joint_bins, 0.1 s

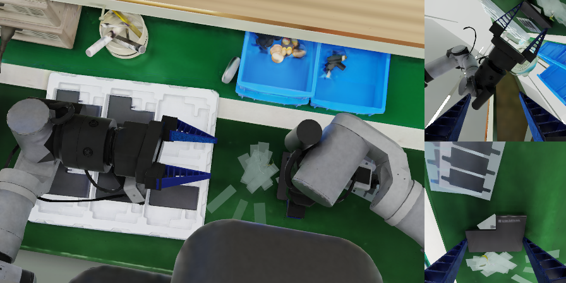R joints -37 -37 54 -107 -43 86 65, 266 -106 16, 0 0 -100, -100 0 0, 88. L joints -7 25 -7 -75 119 87 -17, 257 52 168, 0 -100 0, 78 0 -62, 79. Camera 137 26 1137, 15 2 -99, 16 -99 0

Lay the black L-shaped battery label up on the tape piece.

129 127 128 127 128 126 126 255 128 128 128 128 128 128 128 198
